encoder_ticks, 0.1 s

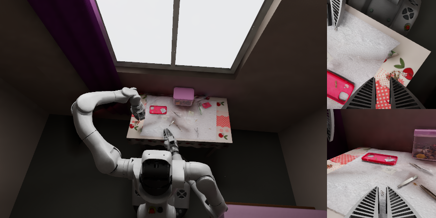R joints -92 -29 -29 -130 8 -11 -21, 381 -31 21, 88 30 -38, 32 -95 0, 15. L joints -77 38 147 -111 -14 -9 -52, 445 174 115, 0 0 -100, -47 88 0, 29. Camera -126 -44 1389, 46 3 -89, 4 -100 -1
1006,1717,1719,573,2135,1922,1809,15,1170,2479,3723,791,1885,1950,1455,29

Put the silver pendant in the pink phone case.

1021,1716,1723,579,2144,1915,1822,15,1170,2479,3723,791,1885,1950,1455,30
